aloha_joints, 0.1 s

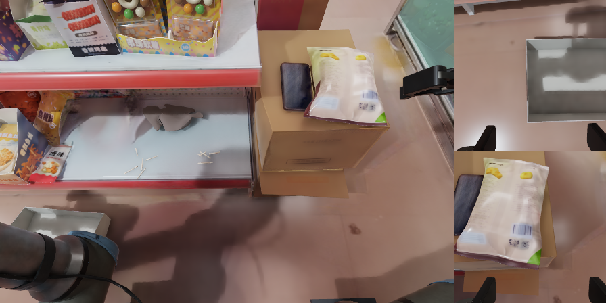R joints -73 -54 -110 -78 83 16, 374 -366 606, 49 0 -87, -2 -100 -1, 88. L joints -8 -104 -133 -32 77 87, 251 692 172, 25 -3 -97, -10 -100 1, 88. Camera 68 -21 945, 51 0 -86, -2 -100 -1
[-0.137, -1.812, -2.325, -0.558, 1.344, 1.521, 1.00, -1.275, -0.944, -1.928, -1.362, 1.448, 0.280, 1.00]

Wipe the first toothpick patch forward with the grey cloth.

[-0.224, -1.988, -2.264, -0.421, 1.389, 1.435, 1.00, -1.275, -0.944, -1.928, -1.362, 1.448, 0.280, 1.00]
